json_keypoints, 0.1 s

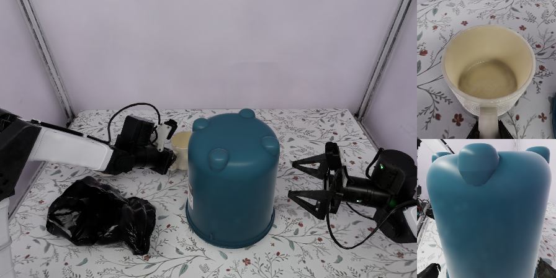R 254 -181 176, 30 95 -4, 95 -30 -2, 94. L 436 133 70, 65 -43 -63, -55 -84 1, 16. Camera -172 4 651, 77 2 -64, 1 -100 -1
{"right": {"points": [218.1, -295.3, 180.8, 199.9, -163.8, 176.8, 308.7, -198.3, 174.5]}, "left": {"points": [357.5, 184.4, 145.1, 425.8, 117.7, 70.2, 445.5, 147.8, 70.0]}}

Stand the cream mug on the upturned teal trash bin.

{"right": {"points": [218.1, -295.3, 180.7, 199.9, -163.8, 176.6, 308.7, -198.3, 174.3]}, "left": {"points": [360.7, 183.4, 167.6, 439.3, 120.6, 101.5, 450.2, 137.4, 101.4]}}
